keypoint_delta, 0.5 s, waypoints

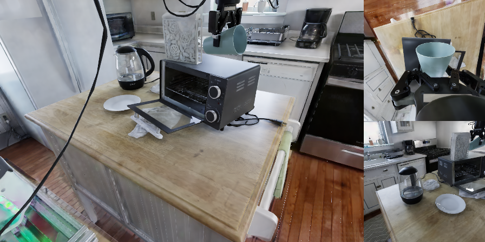R 137 124 685, -1 100 5, -72 3 -69, 75. Camera 415, -2 53 85, 100 4 0

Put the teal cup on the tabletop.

R434500454543484438614489482
